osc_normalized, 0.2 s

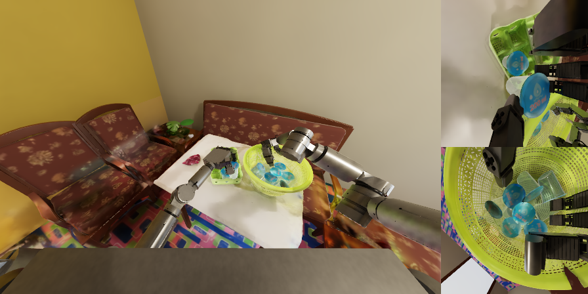R 552 -299 163, -52 -10 -85, -78 45 43, 88, tips -59 -44 148, -86 -145 146, -62 -164 144, -6 -90 64. L 498 -62 162, -14 -44 -89, 99 -11 -10, 38, tips -56 86 125, -68 142 127, -36 146 125, -11 105 32. Base. Camera 55 -2 664, 78 0 -63, 0 -100 1

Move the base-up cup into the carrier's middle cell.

[0.000, 0.000, 0.000, 0.000, 0.000, 0.000, -0.45, 0.000, 0.000, 0.000, 0.000, 0.000, 0.000, 0.000, 0.000, 0.000, 0.000, 0.000, 0.000, 0.031, -0.013, 0.003, -0.012, -0.003, 0.035, 0.42, 0.000, 0.000, 0.000, 0.000, 0.000, 0.000, 0.000, 0.000, 0.000, 0.000, 0.000, 0.000, 0.000, 0.000, 0.000]
